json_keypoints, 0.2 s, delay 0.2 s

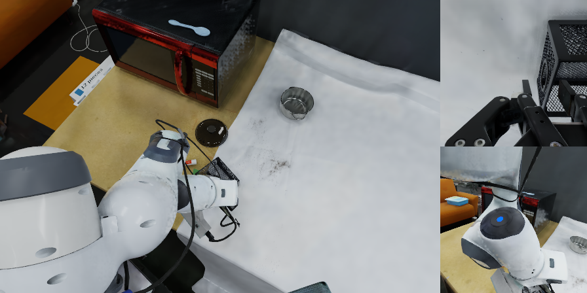R 530 -249 55, 49 -8 -87, 17 99 1, 37. Camera 286 -415 943, 34 29 -89, 65 -76 0
{"arm": {"points": [471.4, -239.9, 159.5, 525.4, -277.1, 55.0, 535.0, -221.1, 55.5]}}

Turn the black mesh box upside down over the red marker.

{"arm": {"points": [473.0, -238.4, 155.3, 530.3, -258.2, 51.2, 533.7, -238.3, 51.2]}}
